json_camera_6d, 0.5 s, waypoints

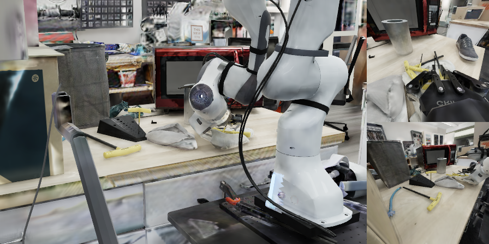R 153 2 1408, 31 20 93, 94 6 -32, 22. Camera 415, 0 -97 -25
{"arm": {"position": [0.153, 0.002, 1.408], "rotation": [0.123, -0.978, 0.171, 0.944, 0.062, -0.323], "gripper": 0.022}}

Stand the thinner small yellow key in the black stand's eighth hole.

{"arm": {"position": [0.150, 0.007, 1.415], "rotation": [0.149, -0.977, 0.151, 0.937, 0.091, -0.338], "gripper": 0.022}}
